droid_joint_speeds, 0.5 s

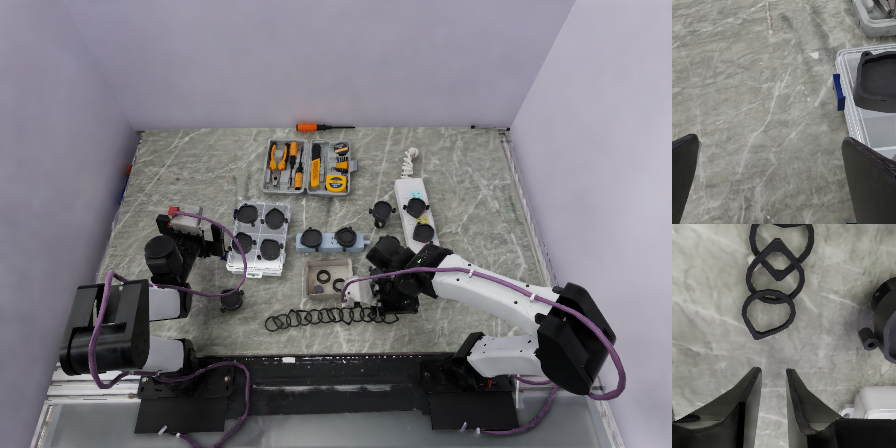R joints 48 72 43 -50 -7 -47, 141 -158 57, 4 22 -97, 99 9 6, 16. L joints 6 79 9 59 14 7, 344 301 89, 97 -14 -18, -16 -98 -8, 88. Camera -185 -1 953, 52 -2 -85, -2 -100 1

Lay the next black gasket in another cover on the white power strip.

[0.09, 0.04, -0.05, 0.07, -0.04, 0.04, 0.81, 0.00, 0.00, 0.00, 0.00, 0.00, 0.00, 0.00]
